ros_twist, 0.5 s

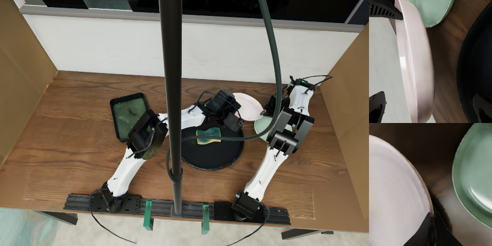R 436 -379 120, 24 42 -88, -38 -79 -48, 3. L 406 -226 151, 51 -61 -61, -40 46 -79, 85. Camera -189 -23 923, 56 1 -83, 6 -100 2

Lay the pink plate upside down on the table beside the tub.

right_twist: {linear: {x: 0.000, y: 0.000, z: 0.000}, angular: {x: 0.00, y: 0.00, z: 0.00}}
right_gripper: {position: 0.000}
left_twist: {linear: {x: 0.025, y: -0.031, z: -0.029}, angular: {x: 0.00, y: 0.00, z: 0.00}}
left_gripper: {position: 0.086}
